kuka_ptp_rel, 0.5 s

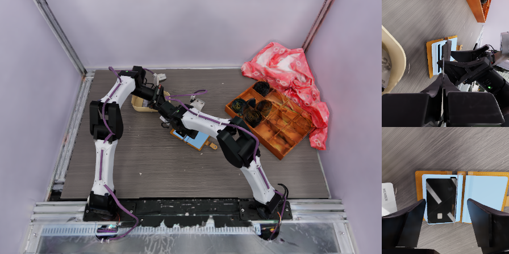R joints 48 127 99 -49 33 78, 362 1 33, 53 -22 -82, -52 -85 -11, 78. L joints -10 143 124 -66 60 8, 430 86 84, -11 -86 -50, -28 -46 84, 1. Camera -158 -29 966, 49 1 -87, -1 -100 -2

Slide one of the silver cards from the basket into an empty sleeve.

R: PTP_REL {A1 -0.06, A2 0.42, A3 2.11, A4 -1.54, A5 -0.06, A6 0.07}
R: GRIP(78.1)
L: PTP_REL {A1 0.73, A2 2.78, A3 5.17, A4 -3.73, A5 0.06, A6 1.45}
L: GRIP(0.0)
